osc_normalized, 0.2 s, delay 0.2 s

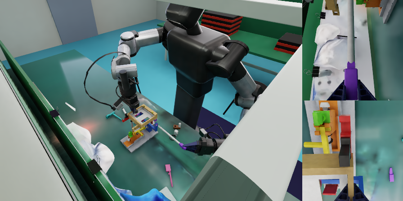R 383 -29 180, -1 6 -100, 20 -98 -6, 6. L 245 289 125, 82 -57 0, 0 0 -100, 16. Camera 644 618 871, -39 -65 -65, -86 51 0

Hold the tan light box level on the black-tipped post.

[-0.001, -0.001, -0.018, 0.000, 0.000, 0.000, 1.00, 0.000, 0.000, 0.000, 0.000, 0.000, 0.000, 1.00]
